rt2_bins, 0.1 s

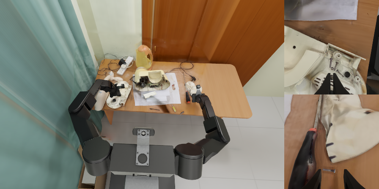R 597 -413 54, 64 9 -76, 15 -99 0, 29. L 551 212 102, 9 -46 -88, -98 -18 -1, 3. Camera -139 -5 1194, 54 3 -84, 4 -100 0

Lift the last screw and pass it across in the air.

0 128 128 128 128 128 128 178 128 128 128 128 128 128 255
